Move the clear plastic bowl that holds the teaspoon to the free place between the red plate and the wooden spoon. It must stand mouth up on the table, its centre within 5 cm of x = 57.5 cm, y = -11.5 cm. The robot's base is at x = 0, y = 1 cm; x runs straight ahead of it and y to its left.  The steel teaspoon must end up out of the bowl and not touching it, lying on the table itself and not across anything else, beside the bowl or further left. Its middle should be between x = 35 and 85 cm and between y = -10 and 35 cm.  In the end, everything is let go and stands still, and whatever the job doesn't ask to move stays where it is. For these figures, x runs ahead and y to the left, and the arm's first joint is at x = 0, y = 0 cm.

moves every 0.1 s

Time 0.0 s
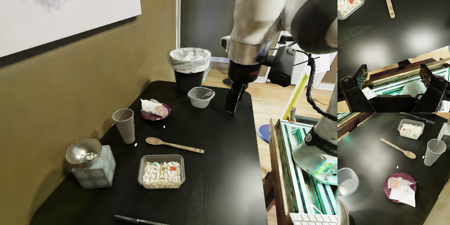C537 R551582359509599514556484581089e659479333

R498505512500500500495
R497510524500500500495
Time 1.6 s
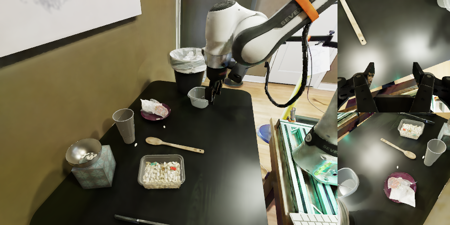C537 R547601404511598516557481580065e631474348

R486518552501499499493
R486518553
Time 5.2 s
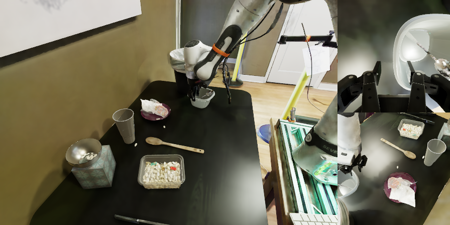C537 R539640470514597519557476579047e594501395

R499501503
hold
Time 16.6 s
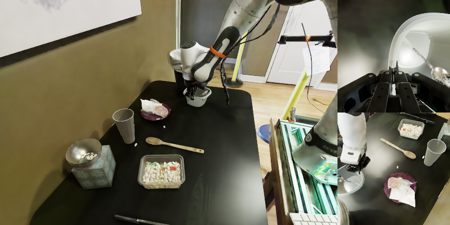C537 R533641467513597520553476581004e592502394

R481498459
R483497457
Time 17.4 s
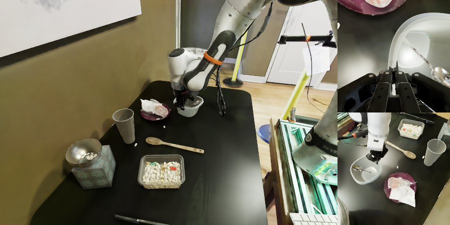C537 R516642444511597520553478582004e586501386

R488489453
R490489455
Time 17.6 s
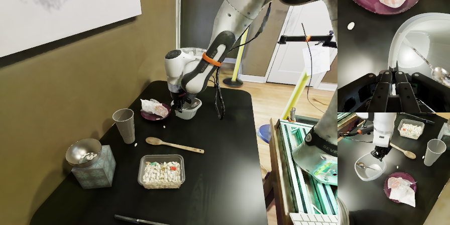C537 R513642438511597520553478582004e584501384

R489490455
R489491455
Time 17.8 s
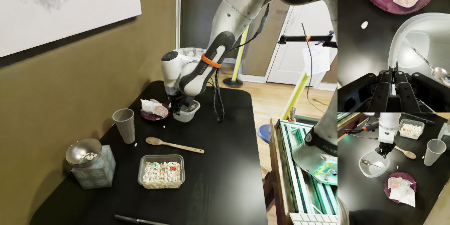C537 R509642431511597519553478582004e583501381

R490492458
R496492470
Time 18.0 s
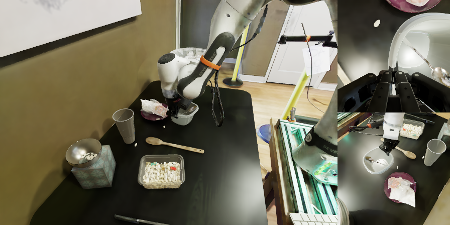C537 R506642425511597519553478582004e582501379

R499497477
R501501482
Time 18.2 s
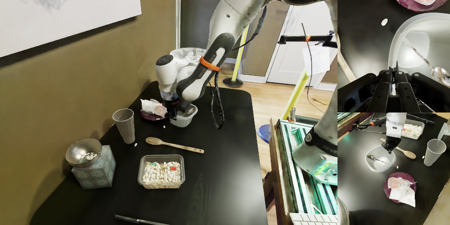C537 R505642422511597519553478582004e581501378

R501505484
R501507484
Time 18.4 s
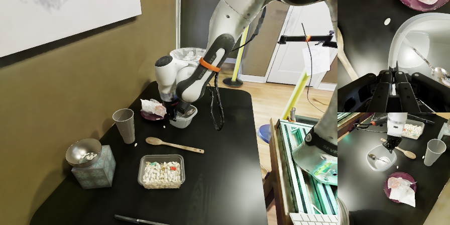C537 R504642420511597519553478582004e581501377

R501508486
R502508490
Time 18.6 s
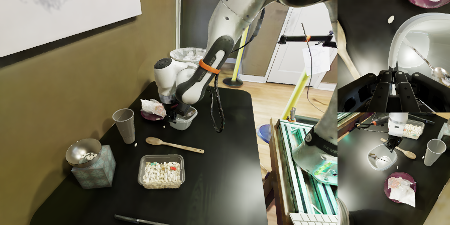C537 R504644418512597519553478582004e580501377

R502508494
R501509497
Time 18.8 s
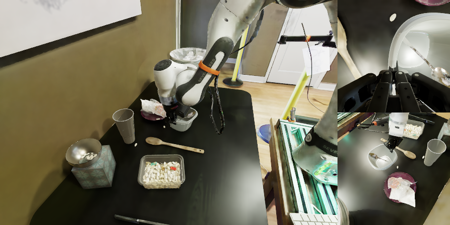C537 R505645417512597519553477582004e579502377

R500508499
R499508500
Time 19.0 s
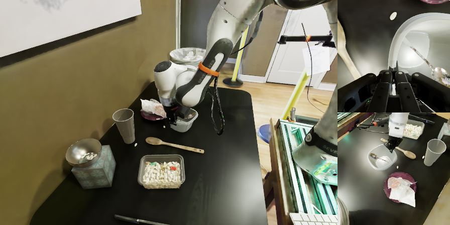C537 R505646417513597519553477581004e579502377

R499508500
R499506500
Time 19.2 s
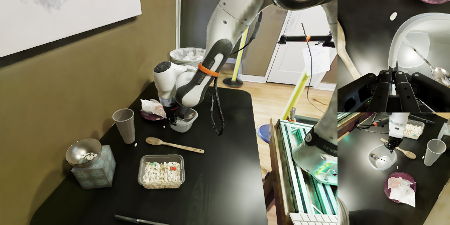C537 R505646417513597519554477581004e579503377

R499506500
R499506500
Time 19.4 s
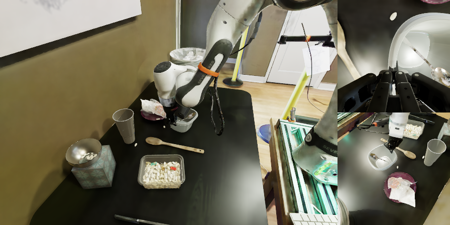C537 R505646417513597519554477581004e579503377

R500506500
R500506500
R500506500
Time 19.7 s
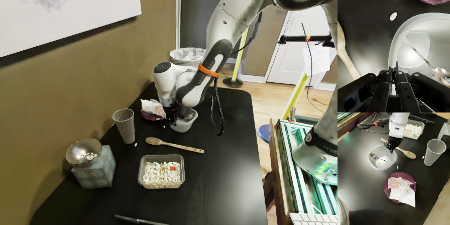C537 R505647417513597519553477581004e579503377

R500505500
R500504500
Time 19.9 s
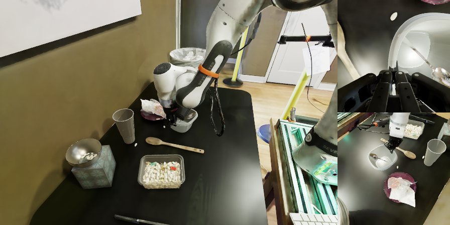C537 R505647417513597520553476581004e578503377

R500503500
R500503501
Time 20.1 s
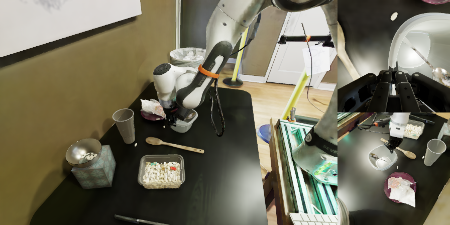C537 R504647417513597520553476581004e578503377

R500502501
R500502501
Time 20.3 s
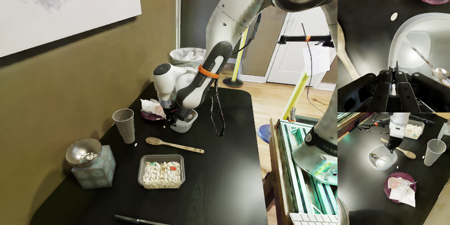C537 R504648417513597521553476581004e578503377

hold
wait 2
R501501500500500500536
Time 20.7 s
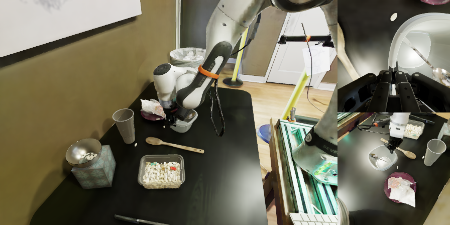C537 R504648417513597521553476581004e578504377

R501500500500500500536
R501500500500500500534
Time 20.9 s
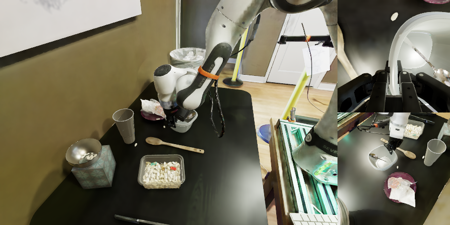C537 R505649417513597520553476581019e577504377

R500496500500500499525
R497479498500499499516
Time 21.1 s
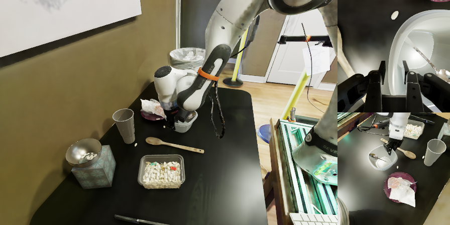C537 R505650417513597520553476581036e577505377

R495466495500497499507
R498457495496491496500
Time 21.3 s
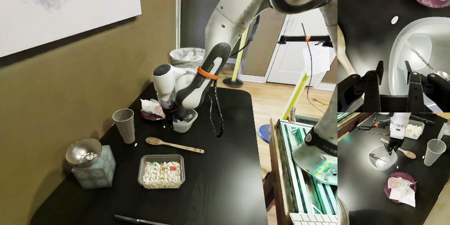C537 R503647418512597521552476582039e578504377

R503451495493484492500
R509455502490480490500
